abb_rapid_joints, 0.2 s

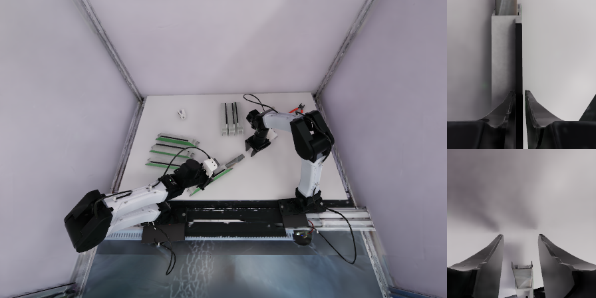R joints 25 113 73 -51 -2 85, 296 -124 24, -4 3 -100, -87 -50 2, 37. L joints -51 58 14 4 7 6, 153 90 55, 39 -68 -62, -87 -50 0, 7. Camera -145 29 852, 49 -1 -87, -7 -100 -3
T_ROB_R: MoveAbsJ [24.5,113.3,72.7,-50.9,-2.4,84.9], vmax, fine, tool0;
T_ROB_R: g_MoveTo 37.2;
T_ROB_L: MoveAbsJ [-51.1,57.9,14.0,4.4,6.9,6.2], vmax, fine, tool0;
T_ROB_L: g_MoveTo 7.0;

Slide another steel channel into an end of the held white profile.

T_ROB_R: MoveAbsJ [24.0,112.9,71.5,-50.2,-5.4,84.3], vmax, fine, tool0;
T_ROB_R: g_MoveTo 38.0;
T_ROB_L: MoveAbsJ [-51.2,59.1,15.4,2.7,6.6,5.7], vmax, fine, tool0;
T_ROB_L: g_MoveTo 0.0;
